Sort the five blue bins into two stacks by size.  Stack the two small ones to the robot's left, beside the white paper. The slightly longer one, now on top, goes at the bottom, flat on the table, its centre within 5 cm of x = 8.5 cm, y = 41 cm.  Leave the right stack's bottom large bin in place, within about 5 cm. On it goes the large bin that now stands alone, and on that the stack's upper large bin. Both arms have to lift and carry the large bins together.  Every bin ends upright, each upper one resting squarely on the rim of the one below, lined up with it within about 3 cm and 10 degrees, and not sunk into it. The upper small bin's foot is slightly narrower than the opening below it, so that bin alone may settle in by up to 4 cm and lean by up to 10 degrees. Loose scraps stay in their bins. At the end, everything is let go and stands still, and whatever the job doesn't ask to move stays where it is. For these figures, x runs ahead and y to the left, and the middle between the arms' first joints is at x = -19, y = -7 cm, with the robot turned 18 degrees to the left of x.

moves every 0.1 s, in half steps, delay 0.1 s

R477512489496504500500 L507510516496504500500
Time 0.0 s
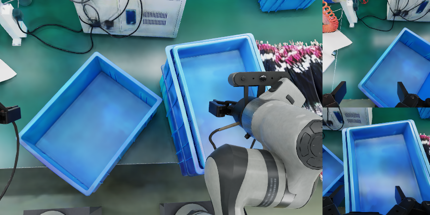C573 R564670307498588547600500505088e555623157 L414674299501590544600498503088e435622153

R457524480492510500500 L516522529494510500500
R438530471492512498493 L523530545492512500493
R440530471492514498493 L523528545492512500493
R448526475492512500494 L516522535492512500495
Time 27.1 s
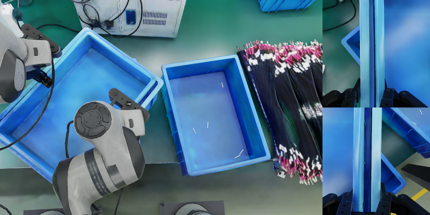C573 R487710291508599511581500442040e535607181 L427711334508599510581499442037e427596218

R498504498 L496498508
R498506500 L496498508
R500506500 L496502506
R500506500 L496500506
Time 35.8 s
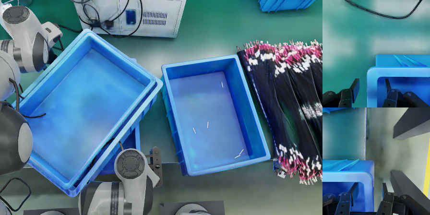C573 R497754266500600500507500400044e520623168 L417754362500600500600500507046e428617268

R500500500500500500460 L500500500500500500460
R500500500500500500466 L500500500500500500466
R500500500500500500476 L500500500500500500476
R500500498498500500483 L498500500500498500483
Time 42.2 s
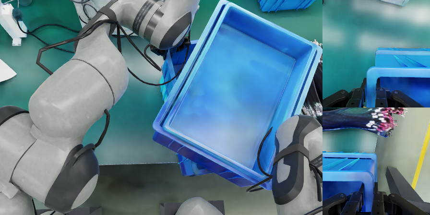C573 R619711277498600499523499403017e539599201 L525711360500600499597500523018e459621263

R510482507 L502482500
R510482507 L502482500
R508482508 L502486502
R506488506 L500494500
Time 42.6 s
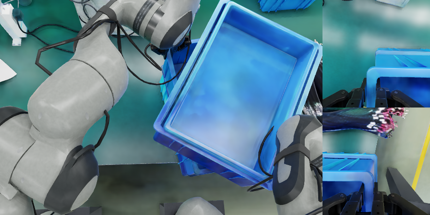C573 R619710277499600499523500403017e539599201 L526709360500600500597500523018e459621263

R502494502
R502494502
R502494502
R502496502
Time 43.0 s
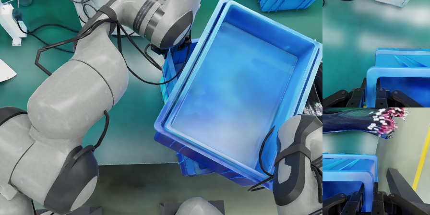C573 R620709278499600500523500403017e539599201 L525709360500600500597500523018e459620263

hold
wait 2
R500512500 L500510500
R502520500 L500518500
R502524502 L500522500
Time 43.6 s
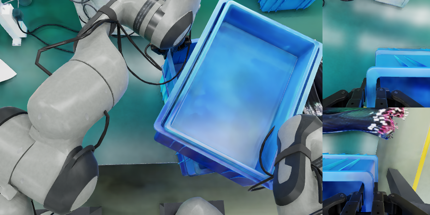C573 R620709278499600500523500403017e539599201 L525710360500600500597500523018e459620263

R502520502 L502518502
R502510502 L502508502
R500510500 L502508502
R500514500 L502512502
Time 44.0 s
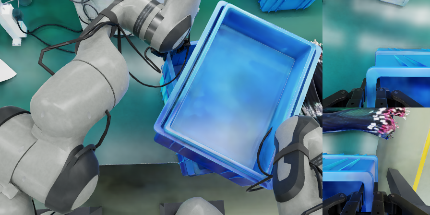C573 R620712278499600500523500403017e540599202 L525713360500600500597500523018e459621263

R500518500 L502514502
R500516500 L500516502
R498512500 L500516502
R498508500 L498516502
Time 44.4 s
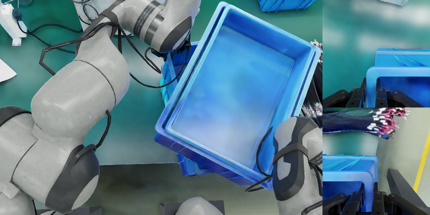C573 R620714278500600500522500403017e541598203 L526713360500600500597500522018e459621263

R496508500 L498516502
R496508500 L498516502
R496508500 L498516502
R496508500 L498516502
R496506500 L498516500
R496506498 L496516500
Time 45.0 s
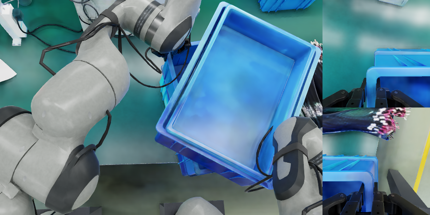C573 R621715278500600500522500403017e541598203 L526713360500600501597500522018e459621263

R496504498 L496516500
R496504498 L496516500
R496504498498500500529 L496516500498498500529
R496504498498500500529 L496516500498498500529
